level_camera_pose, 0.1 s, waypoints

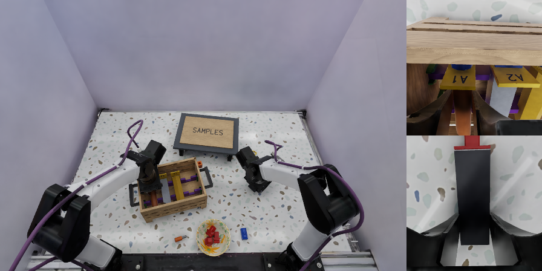R 248 853 418, 43 83 36, 63 1 -78, 38. L -181 801 359, -8 96 25, 96 1 27, 22. Camera 871, 2 78 62, 100 -2 0
R562713354543583536563501422038 L455700340492596525596501527022

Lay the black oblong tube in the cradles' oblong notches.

R562713354543583537563502422000 L455701340492596527596501527030
